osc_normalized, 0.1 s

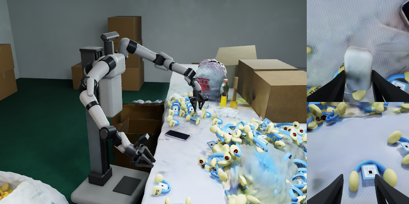R 490 -548 116, 88 12 -47, 15 -99 3, 43. L 556 139 136, 10 -13 -99, -76 -65 1, 36. Camera 881 -1586 820, -33 88 -34, 94 35 0

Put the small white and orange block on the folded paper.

[0.000, 0.000, 0.000, 0.000, 0.000, 0.000, 0.02, 0.010, 0.027, -0.007, -0.003, -0.008, 0.006, 0.33]
